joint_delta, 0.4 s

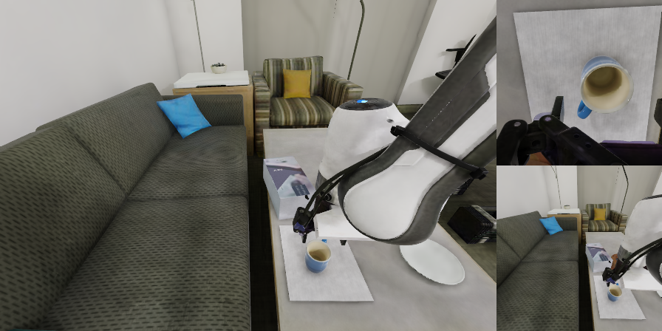R joints 25 68 -1 -97 -4 167 43, 535 251 110, 2 -1 -100, 26 97 0, 88. Camera 264 472 547, 82 -13 -55, -17 -98 -3

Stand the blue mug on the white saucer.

R499555500553501503499500
